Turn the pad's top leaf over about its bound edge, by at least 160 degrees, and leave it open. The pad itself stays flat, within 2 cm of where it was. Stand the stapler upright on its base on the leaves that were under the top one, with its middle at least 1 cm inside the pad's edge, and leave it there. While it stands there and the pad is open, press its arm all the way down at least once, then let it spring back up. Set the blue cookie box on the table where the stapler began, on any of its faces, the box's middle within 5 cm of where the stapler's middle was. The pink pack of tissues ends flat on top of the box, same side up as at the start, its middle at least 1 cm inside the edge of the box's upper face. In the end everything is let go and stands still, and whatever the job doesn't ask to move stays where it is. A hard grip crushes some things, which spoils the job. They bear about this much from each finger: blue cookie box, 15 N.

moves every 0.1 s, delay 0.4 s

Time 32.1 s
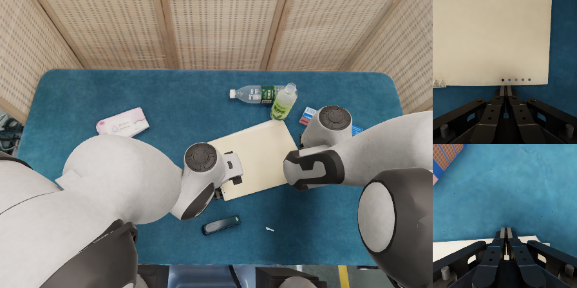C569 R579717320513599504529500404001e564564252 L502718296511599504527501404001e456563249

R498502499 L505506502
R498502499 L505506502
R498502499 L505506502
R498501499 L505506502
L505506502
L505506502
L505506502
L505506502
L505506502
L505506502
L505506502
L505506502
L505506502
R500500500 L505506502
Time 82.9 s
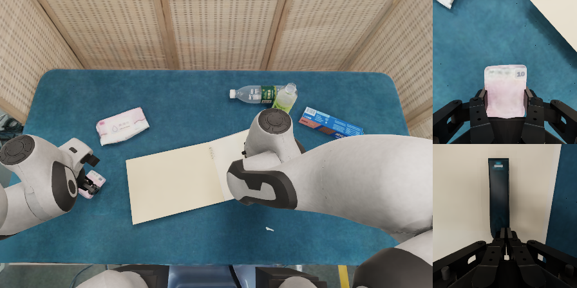C569 R531709308499600498531499405001e555558240 L402709294500600500583500444044e428555232

R501508503
R500508502
R500508502
R499508501
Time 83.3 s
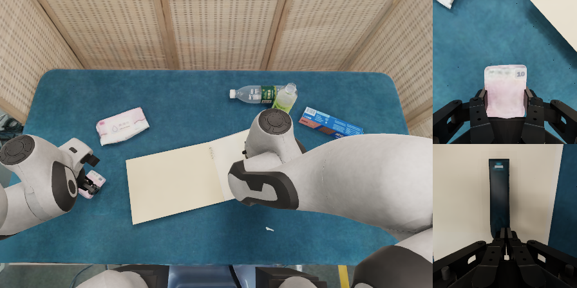C569 R531709309500600500530500405001e555559240 L402709294500600500583500444044e428555232

R499508501
R499508501
R499508501
R499508501
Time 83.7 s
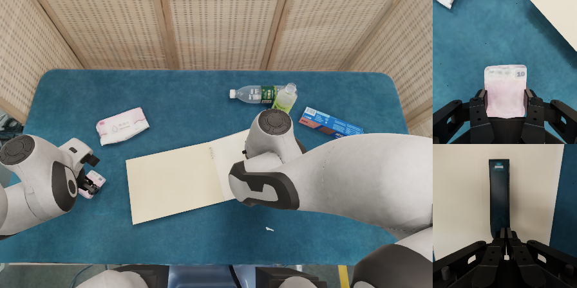C569 R531709310500600501530501405001e555559240 L402709294500600500583500444044e428555232

R499508501
R499508501
R499509501
R499511501
R499513501
R499515501
R499515501
R499515501
R499515501
R499515501
R499514501
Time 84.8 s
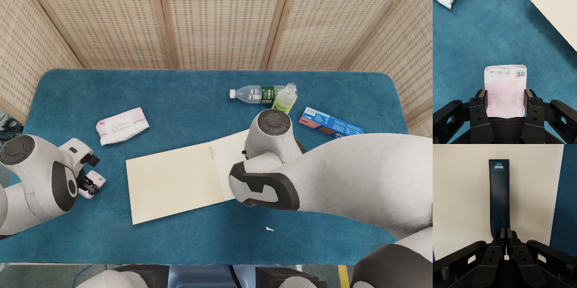C569 R531709310501600501530501405001e555559240 L402709294500600500583500444044e428555232

R499514501
R499514501
R499514501
R499514501
R499514501
R499514501
R499514501
R499514501
R499505501
R499496501
R499487501
R499478500
R500469500
R500461498
R499464497
R499471495
R498479493
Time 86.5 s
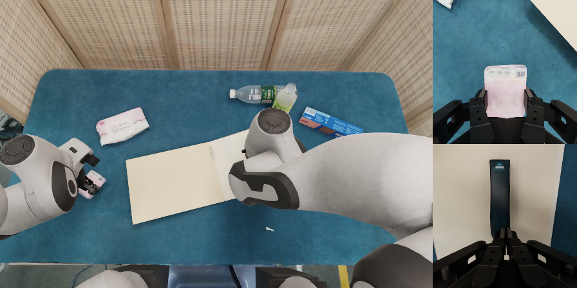C569 R531708311501600501529501404001e555558240 L402709294500600500583500444045e428555232

R497485491
R498487491
R498487491
R499487493
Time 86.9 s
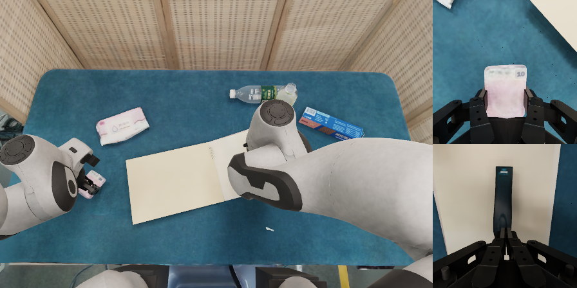C569 R532702312501600501528501404001e556557236 L402709294500600500583500444045e428555232

R501488495
R502491496
R502495497
R501499498
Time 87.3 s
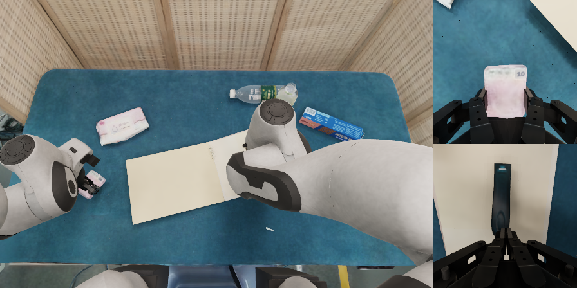C569 R531702311500600500529500404001e555557235 L402709294500600500583500444045e428555232

hold
R499503501
R499503502
R499503503
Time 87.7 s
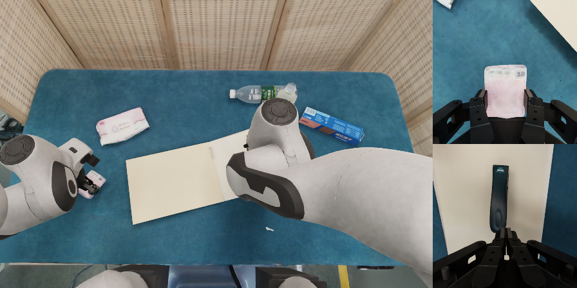C569 R531698310500600500530500405001e556555230 L402709294500600500583500444045e428555232

R499503503
R499503503
R498503503
R498503503
R498503503
R513485510499501501540
R528467517500502501540
R547462526500507500540
R562461530500512499540
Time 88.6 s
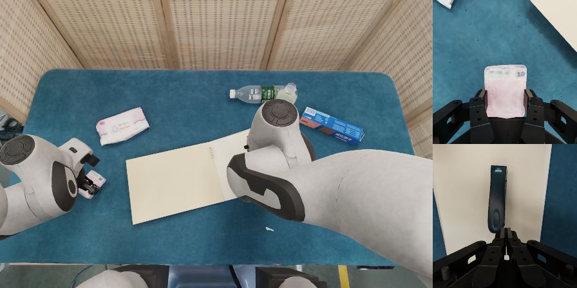C569 R532698309500600500530500405001e556555229 L402709294500600500583500444044e428555232

R571469531500518499540
R574480530500521499537
R574488531500523499524
R573493532499524499511
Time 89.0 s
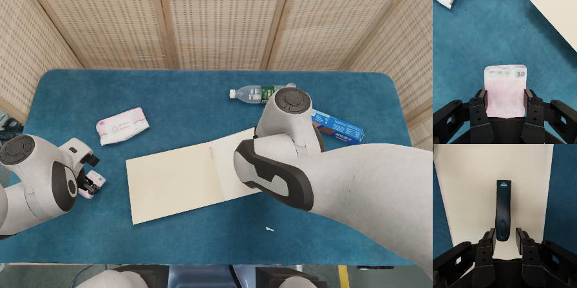C569 R539693315499600500526500403035e557555229 L402709294500600500583500444044e428555232

R571498534498525499500
R571500537498526499500
R571501539498527499500
R571500540498527499500
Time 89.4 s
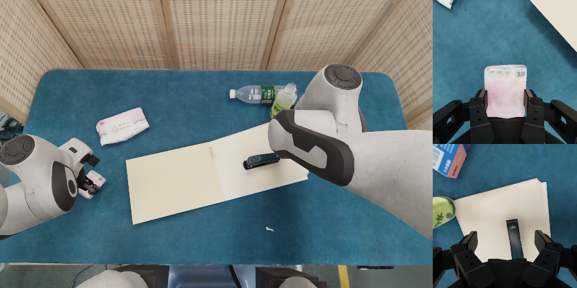C569 R559687324499600501509501400078e561554228 L402709294500600500583500444044e428555232

R569500539498525499500
R566500538498523499500
R555503533498517500500
R546506529498512500500
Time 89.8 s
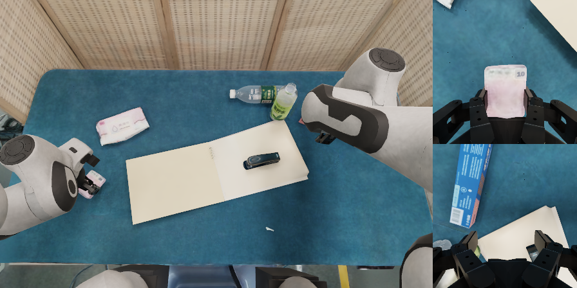C569 R584686335499600502482502402078e567557237 L402709294500600500583500444044e428555232

R527505520498507500500
R513502512498504500500
R502498506499503500500
R498495503
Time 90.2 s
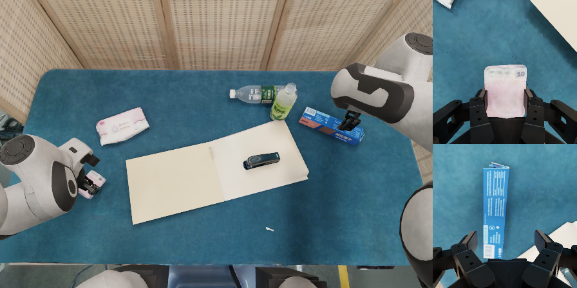C569 R604687344500600502463501407078e572562247 L402709294500600500583500444044e428555232

R498493501
R498493501
R498493500
R498494499
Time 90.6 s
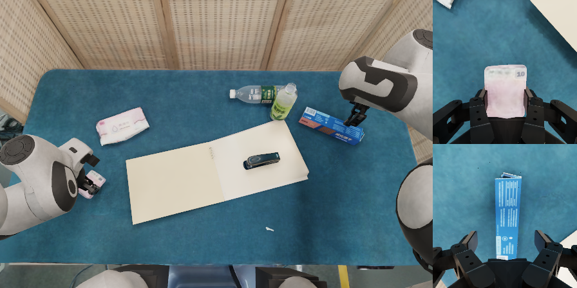C569 R610689348499600501460500408078e575566252 L402709294500600500583500444044e428555232

R498496498
R499497497
R500498497
R501498497
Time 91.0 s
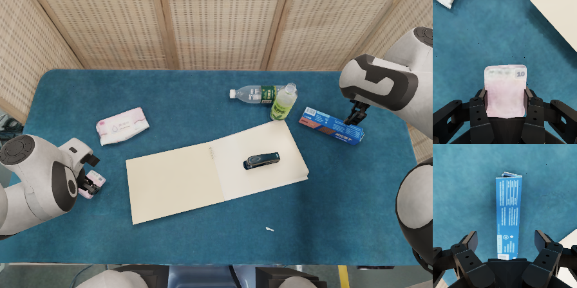C569 R609689349499600501459500409078e575566252 L402709294500600500583500444044e428555232

R501499497
R500500497
R499500497
R499501498
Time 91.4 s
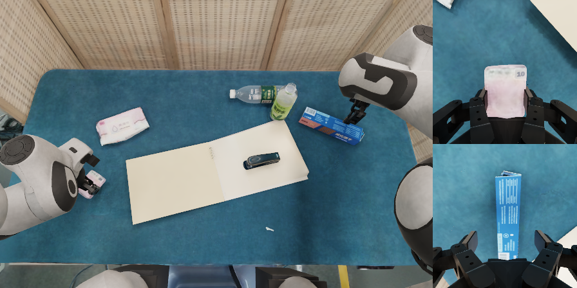C569 R609688349499600500458500409078e575566252 L402709294500600500583500444044e428555232

R499501498
hold
hold
hold
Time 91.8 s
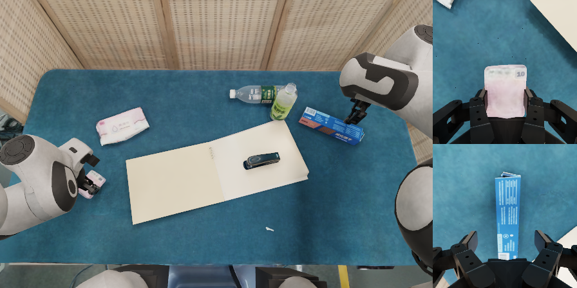C569 R609687348499600500458500409078e575565252 L402709294500600500583500444044e428555232

hold
hold
R501516500
R502532499
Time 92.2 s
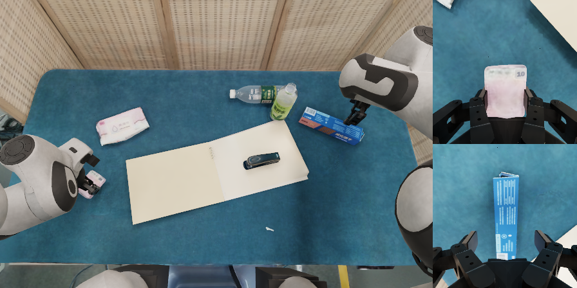C569 R609688348499600500458500409078e575565252 L402709294500600500583500444044e428555232

R503546499500499499500
R504556501
R504558504
R505556506
R504549508
R504543509
R503534510
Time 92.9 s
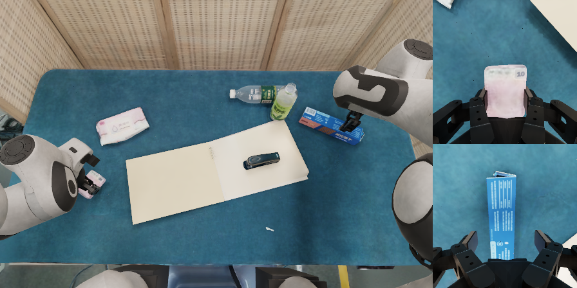C569 R608697345500600500458500409078e575567254 L402709294500600500583500444044e428555232

R503528511
R503520511
R503514512
R503510512
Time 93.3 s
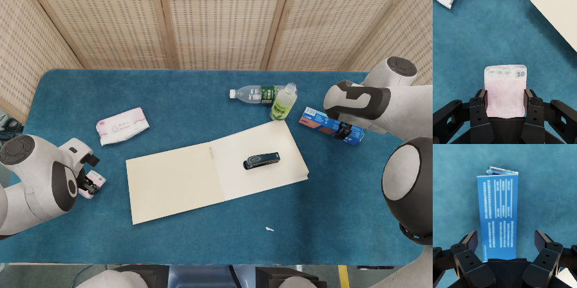C569 R609710344500600499458499409078e577573260 L402709294500600500583500444044e428555232

R503508512
R503508512
R502509511
R502509510
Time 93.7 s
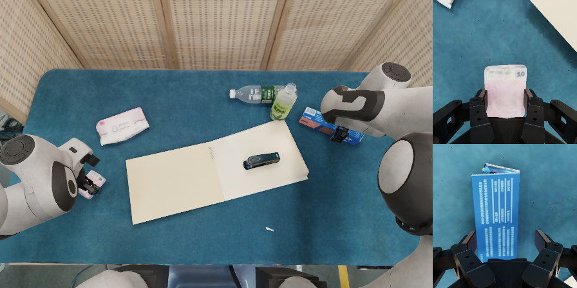C569 R609714344501600499458499409078e578575263 L402709294500600500583500444044e428555232

R501508507
R501505505
R501502502
hold
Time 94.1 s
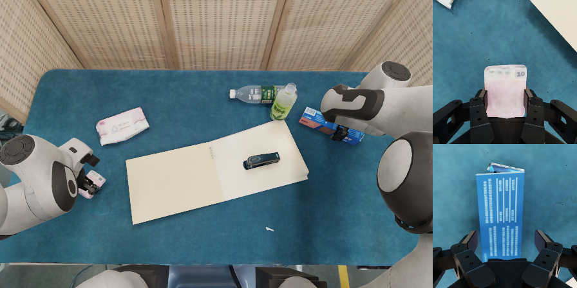C569 R609714346501600499458500409078e578575263 L402709294500600500583500444044e428555232

R501497499
R500496498
R499497498
R498497498
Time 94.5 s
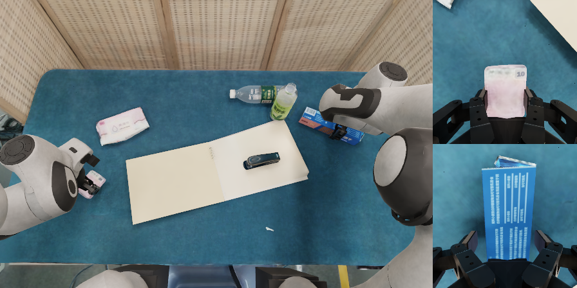C569 R610717348500600500459500409078e578578265 L402709294500600500583500444044e428555232

R498497498
R498497498
R499497497
R499497497
R499497497
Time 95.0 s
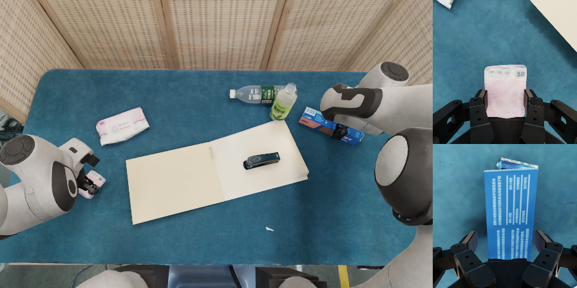C569 R610717348500600500459500409078e579578265 L402709294500600500583500444044e428555232

R499498497
R499499496
R499500496
R499500497500500500469
R500500499500500500469
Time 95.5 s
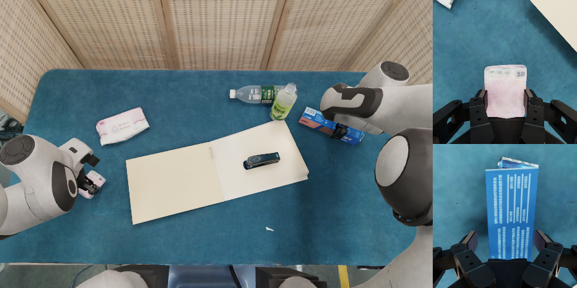C569 R610716348500600500459500409078e579577265 L402709294500600500583500444044e428555232

R500500500500500500472
R501500501500500500487
hold
hold
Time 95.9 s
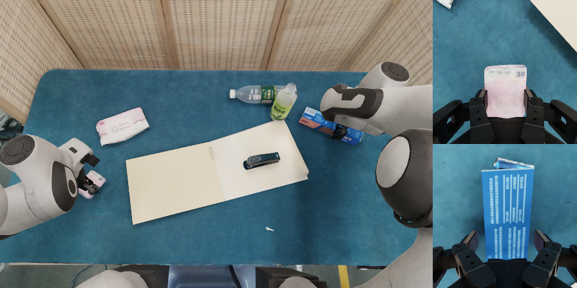C569 R609716347500600500459500409068e579577265 L402709294500600500583500444044e428555232

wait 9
R501489501
R500478501
R500467500
R500460498
R499468497
R499480495
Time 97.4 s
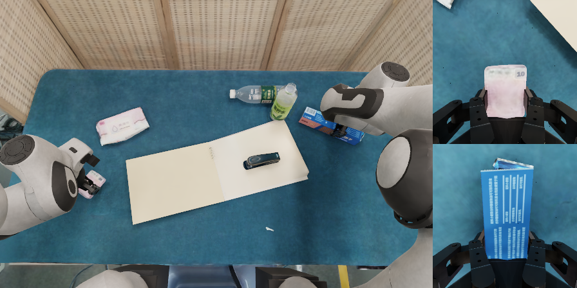C569 R610716347500600500459500409047e579577265 L402709294500600500583500444044e428555232

R499492494
R499500493
R499503492
R499503493
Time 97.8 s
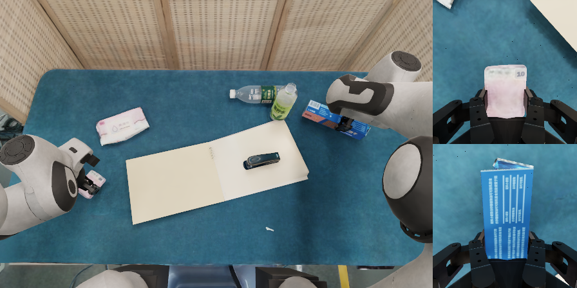C569 R610706349500600501459501409047e577573260 L402709294500600500583500444044e428555232

R500502495
R500500497
hold
hold
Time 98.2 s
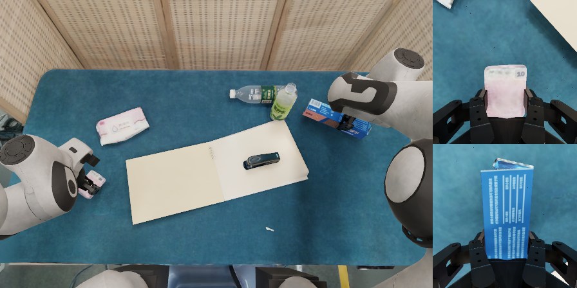C569 R610704348500600501459501409047e577572259 L402709294500600500583500444044e428555232

hold
hold
R500479500
R500459500
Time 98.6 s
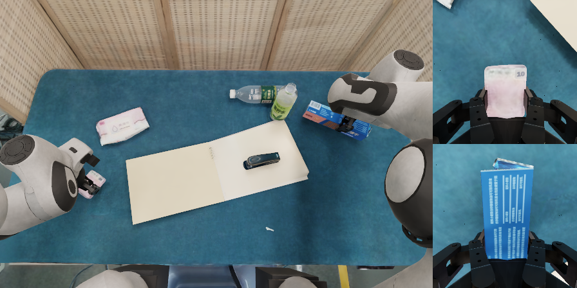C569 R610705347499600500459500409047e577571259 L402709294500600500583500444044e428555232

R501441500
R501429501
R502426500
R502429500
R502433500
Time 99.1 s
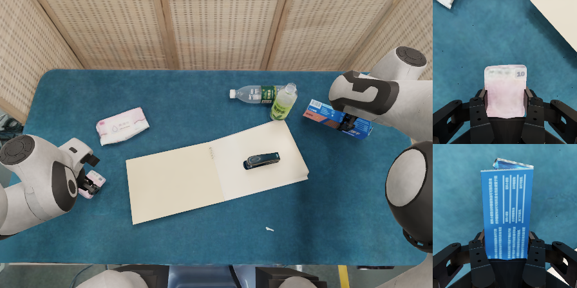C569 R609702347499600499459499409047e577570258 L402709294500600500583500444044e428555232

R502436501
R496445496500499499500
R489453491500498498500
R474471479500495498500
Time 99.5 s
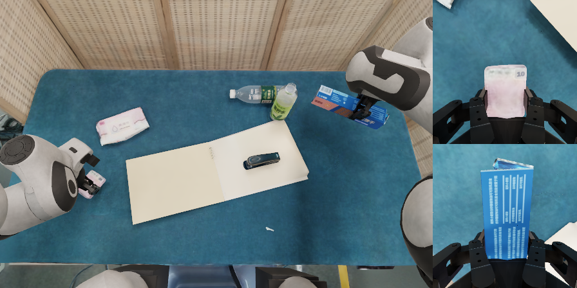C569 R609678347499600500459500409047e573562247 L402709294500600500583500444044e428555232

R461485468500493498500
R451497457500491498500
R445501450500490498500
R444501448501489498500
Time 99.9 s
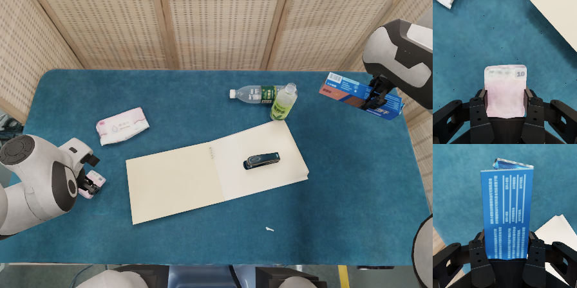C569 R608662346498600500461500408047e571558239 L402709294500600500583500444044e428555232

R446500449502489498500
R448499451503489498500
R449499452504489497500
R449499453504489498500
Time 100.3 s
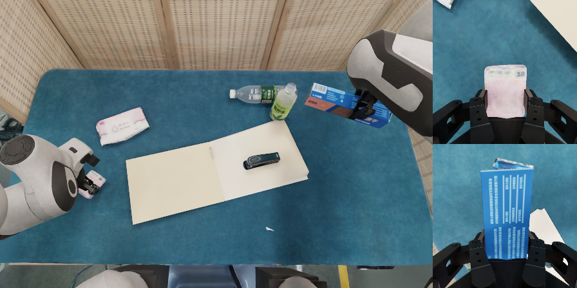C569 R595659336498600498468498405047e567555228 L402709294500600500583500444044e428555232

R448499454505489498500
R447499454505490499500
R446499455505490499500
R444499455504491500500
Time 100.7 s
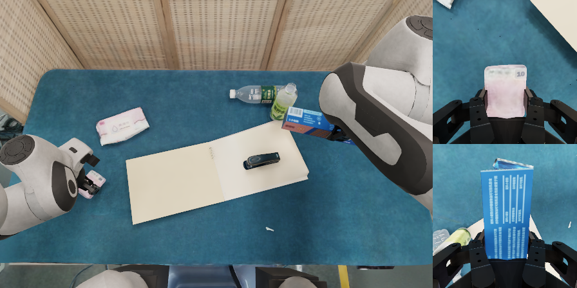C569 R578659321498600496479496402047e562552213 L402709294500600500583500444044e428555232

R444499454504492500500
R444498453503492500500
R444498452503493500500
R444497452503493500500
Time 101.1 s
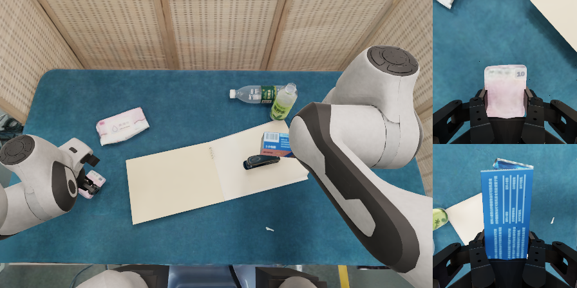C569 R560659305500600497494497400047e559553195 L402709294500600500583500444044e428555232

R445497453503494500500
R445497453503494500500
R446497453503494501500
R448499455503494501500
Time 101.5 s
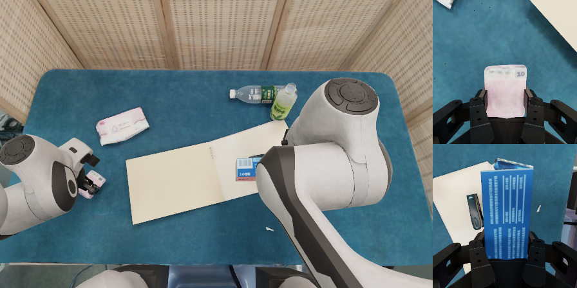C569 R543659291500600497507497400047e560557181 L402709294500600500583500444044e428555232

R450500457503494500500
R460505466502496500500
R469510474502498500500
R479515484
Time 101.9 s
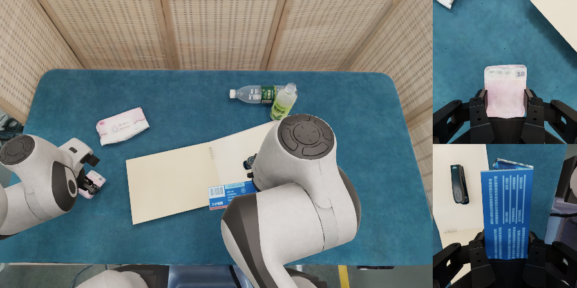C569 R526659277500600498518498402047e565562170 L402709294500600500583500444044e428555232

R486519491
R490523497502503501500
R491526501502503501500
R491529502502503501500
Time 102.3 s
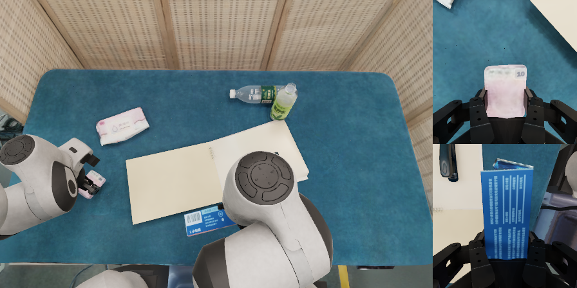C569 R514660266501600498526498403047e570565166 L402709294500600500583500444044e428555232

R491530503501503501500
R490532504501503501500
R490532504500504501500
R490532504500504501500e479484526
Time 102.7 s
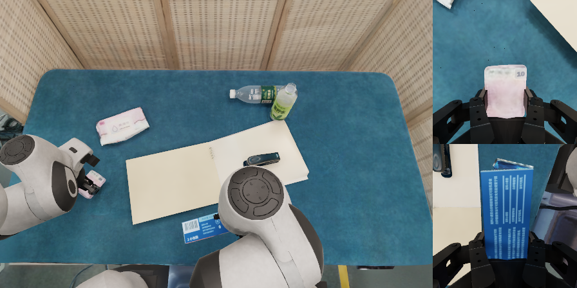C569 R513666263501600499527499404047e570565166 L402709294500600500583500444044e428555232

R490532504500503501500e478484528
R491532504500503501500
R493532506500503501500
R494532506500503501500
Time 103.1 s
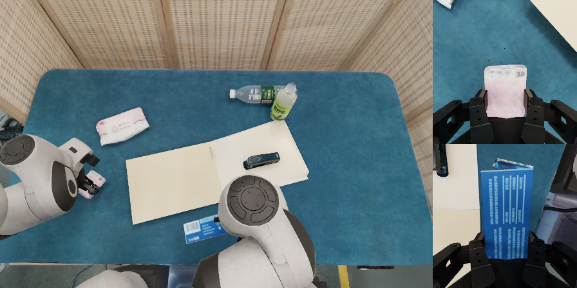C569 R513673263501600500527500404047e569563169 L402709294500600500583500444044e428555232

R494533507500503501500
R494525506500503501500
R494517506500503501500
R494510506500503501500
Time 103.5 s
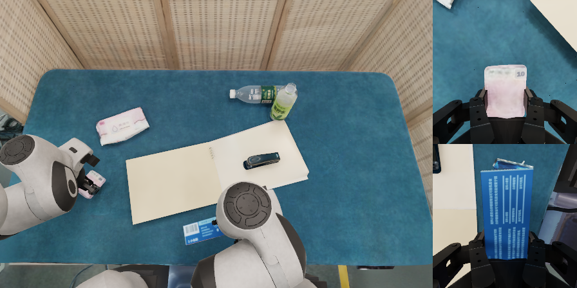C569 R512681262501600500527500404047e565560174 L402709294500600500583500444044e428555232

R493505507500503501500
R493503507501503501500
R494503506
R494502504
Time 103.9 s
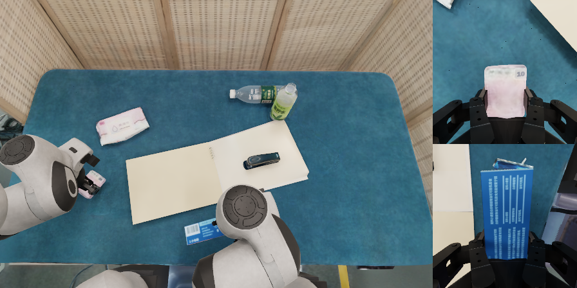C569 R512688262501600499527499404047e562557180 L402709294500600500583500444044e428555232

R495502502
R497501501
hold
hold
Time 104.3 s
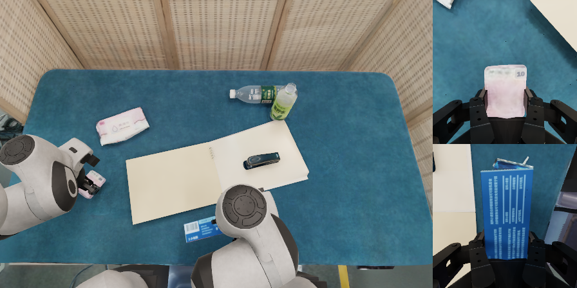C569 R512688264501600501525501403047e561557182 L402709294500600500583500444044e428555232

hold
hold
hold
hold
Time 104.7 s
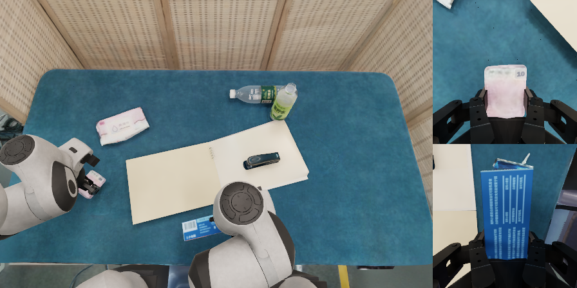C569 R510689264500600500524500403047e559556184 L402709294500600500583500444044e428555232

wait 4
R501507500
R501515500
R501523499
R501530497
R501534497
R500535497
R499535498
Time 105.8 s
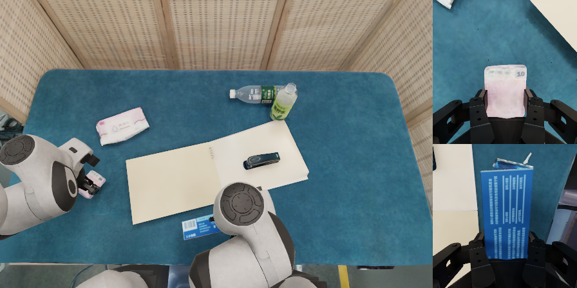C569 R510690265500600501524501403047e559556185 L402709294500600500583500444044e428555232

R499534498
R499534498
R499534498
R499526498
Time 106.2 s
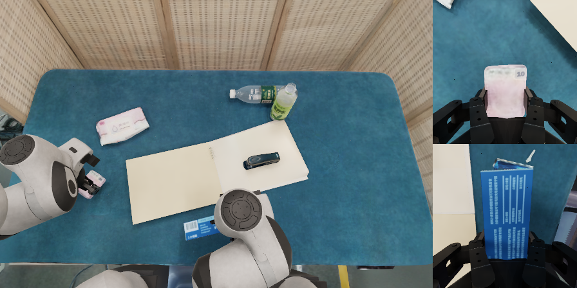C569 R511697264500600502524502403047e555554193 L402709294500600500583500444044e428555232

R499518498
R498510498
R497505500
R496502501
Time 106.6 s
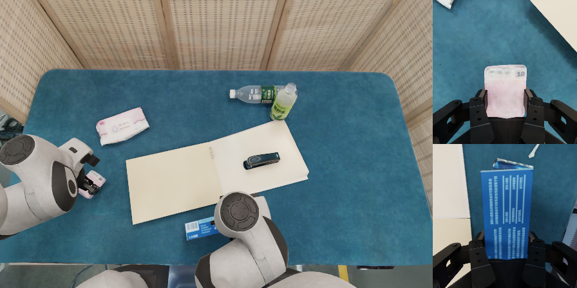C569 R511705264500600502524502403047e550553205 L402709294500600500583500444044e428555232

R497502501
R498503501
R499503500
R499503500
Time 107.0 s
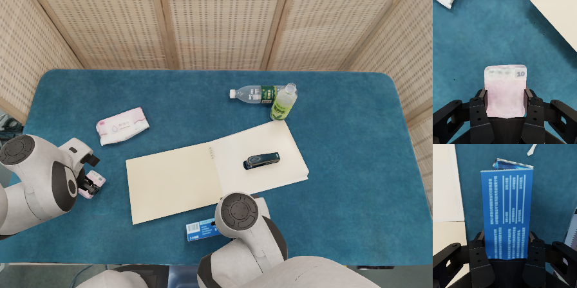C569 R511708264500600501523501403047e548553211 L402709294500600500583500444044e428555232

R499502500
hold
hold
hold
